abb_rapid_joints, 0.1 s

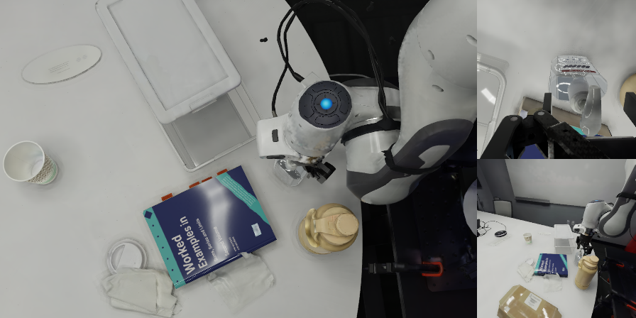R joints -33 21 6 -154 -24 175 -47, 366 -136 144, 0 1 -100, -67 74 1, 76. Camera 504 61 1130, -2 -21 -98, -99 10 0
MoveAbsJ [-33.1,20.8,6.3,-153.6,-23.8,174.7,-46.8], vmax, fine, tool0;
g_MoveTo 75.7;

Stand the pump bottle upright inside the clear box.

MoveAbsJ [-28.1,24.5,1.5,-151.8,-25.7,177.3,-44.3], vmax, fine, tool0;
g_MoveTo 72.1;
